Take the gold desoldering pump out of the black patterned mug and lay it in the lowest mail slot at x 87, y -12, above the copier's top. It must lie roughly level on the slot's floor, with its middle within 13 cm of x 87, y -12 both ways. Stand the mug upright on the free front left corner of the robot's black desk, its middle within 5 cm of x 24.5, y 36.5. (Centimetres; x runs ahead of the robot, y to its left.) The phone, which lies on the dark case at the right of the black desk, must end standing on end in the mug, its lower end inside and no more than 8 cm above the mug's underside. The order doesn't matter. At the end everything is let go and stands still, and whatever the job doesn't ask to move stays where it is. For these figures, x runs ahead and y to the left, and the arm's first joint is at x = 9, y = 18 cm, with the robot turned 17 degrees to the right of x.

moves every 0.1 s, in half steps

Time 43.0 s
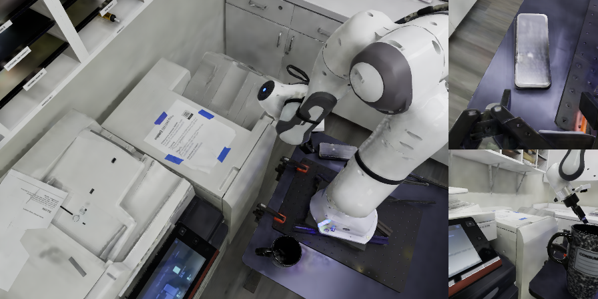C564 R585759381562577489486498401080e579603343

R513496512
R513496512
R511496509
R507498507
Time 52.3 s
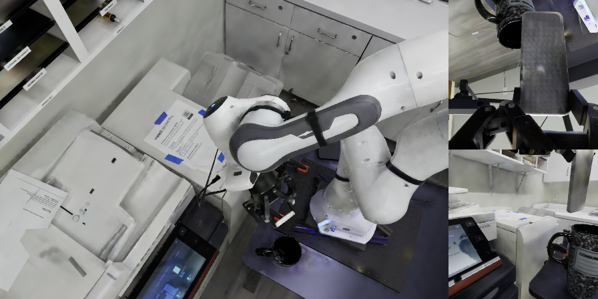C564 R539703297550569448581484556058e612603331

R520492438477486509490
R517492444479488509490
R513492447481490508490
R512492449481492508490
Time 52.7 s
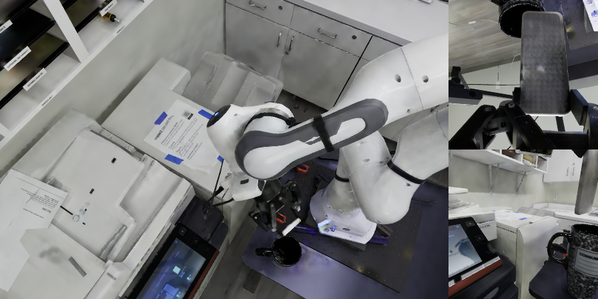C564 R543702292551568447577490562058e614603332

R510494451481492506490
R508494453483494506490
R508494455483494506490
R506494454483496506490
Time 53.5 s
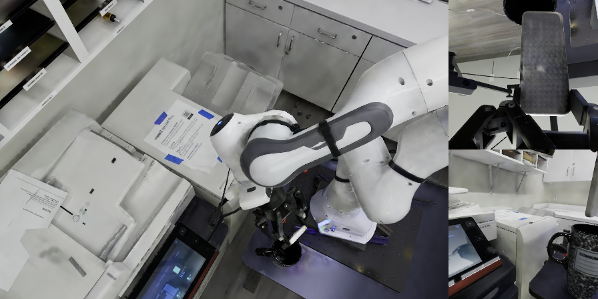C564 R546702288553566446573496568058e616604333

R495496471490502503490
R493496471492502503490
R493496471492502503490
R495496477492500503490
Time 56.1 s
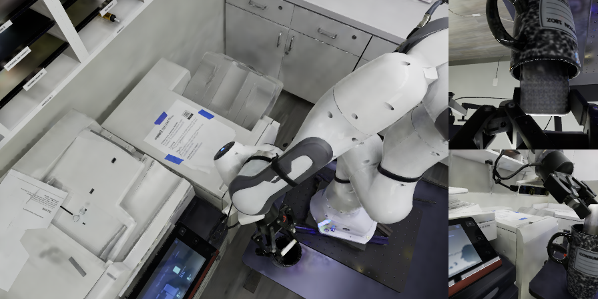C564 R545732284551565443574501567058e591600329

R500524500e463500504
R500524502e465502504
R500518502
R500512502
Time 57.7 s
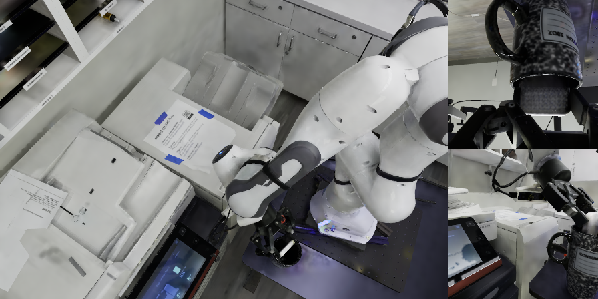C564 R545736284552564443574500567058e585600329

R502496500500500500518
R502492502500500500518
R500488502500500500512
R495462509
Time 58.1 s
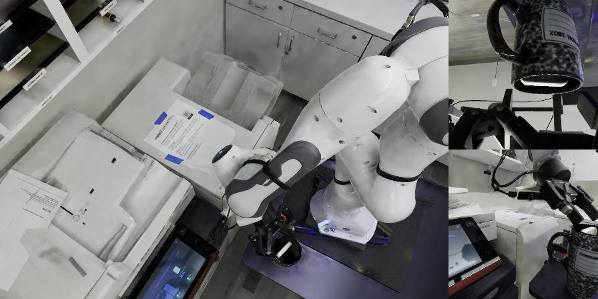C564 R544735284552564443574501568076e586600329

R490438519
R480406530
R475382541
R481406536504504499500
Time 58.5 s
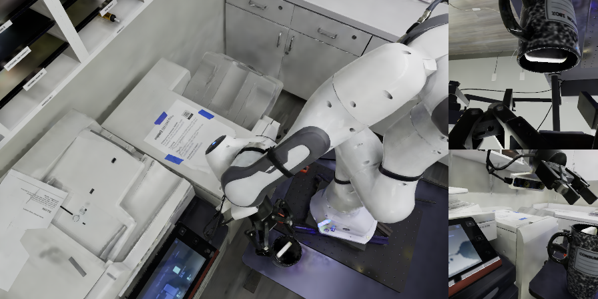C564 R540724286552563442573502568076e592600332

R493440527506504499500e563508528
R506474519506502499500e538506519
R513494512506500497500
R515500508507500495500
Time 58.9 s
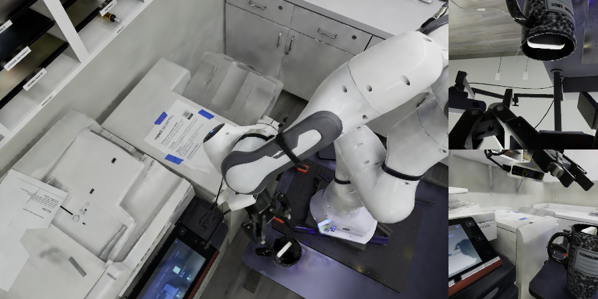C564 R539719288551563441574503567076e597601334

R515502508507500495500
R513500506506500497500
R510500503
R506498501
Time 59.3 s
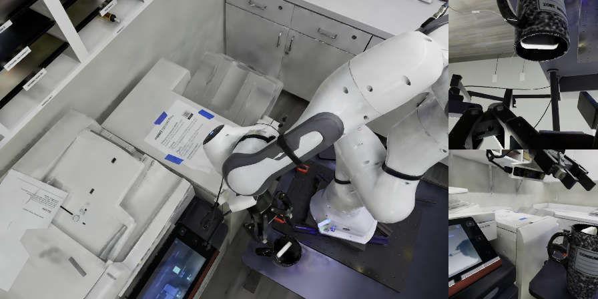C564 R540719289552564444574499568076e598601335

R504498500
hold
hold
hold
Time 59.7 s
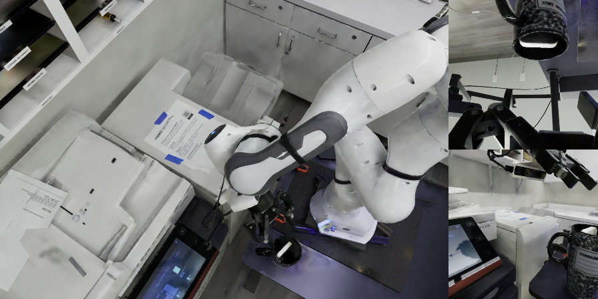C564 R541718289552564444574500567076e599601335

hold
hold
hold
hold
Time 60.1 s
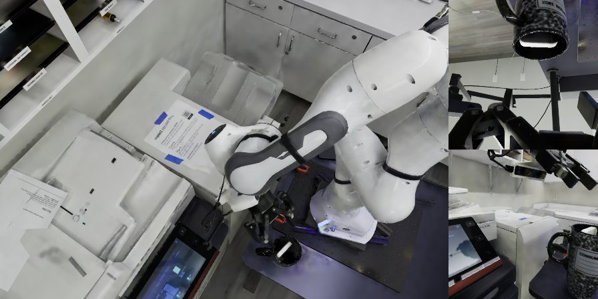C564 R541718289552564443574500567076e599601335

hold
hold
hold
hold
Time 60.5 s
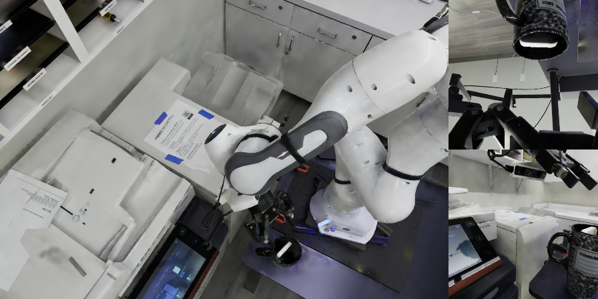C564 R541718289552564443574500567076e599601335

hold
hold
hold
hold
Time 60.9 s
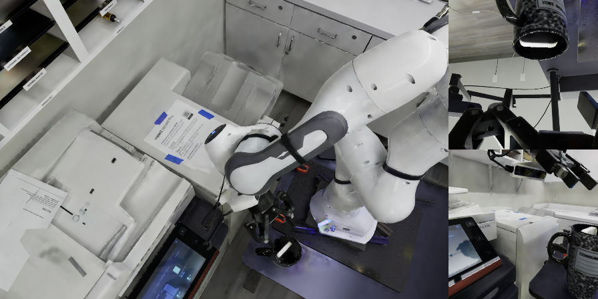C564 R541718289552564443574500567076e599601335

done
